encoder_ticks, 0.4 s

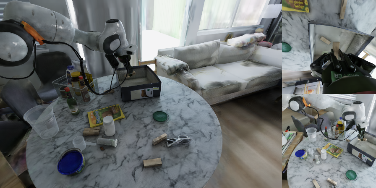R joints 3 56 -5 -57 5 132 27, 861 3 153, 31 0 -95, 47 87 15, 25. Camera 216 -545 561, 67 48 -56, 58 -82 0
2082,2680,1994,1398,2102,3552,2360,25

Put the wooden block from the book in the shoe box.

2080,2726,1998,1394,2106,3601,2355,0
